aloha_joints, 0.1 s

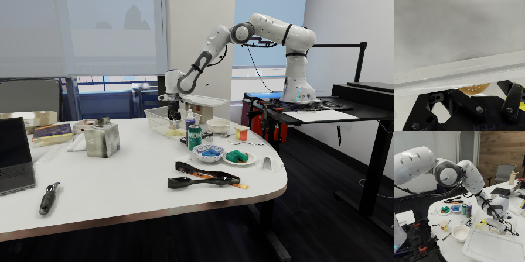R joints -14 70 0 -74 0 143 -32, 679 -172 12, -2 0 -100, -29 96 1, 88. Camera 854 1323 476, -20 -93 -31, -98 21 0
[-0.250, 1.228, -0.008, -1.298, -0.003, 2.504, -0.565, 1.00]

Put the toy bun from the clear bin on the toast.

[-0.260, 1.233, 0.000, -1.299, 0.001, 2.526, -0.576, 1.00]
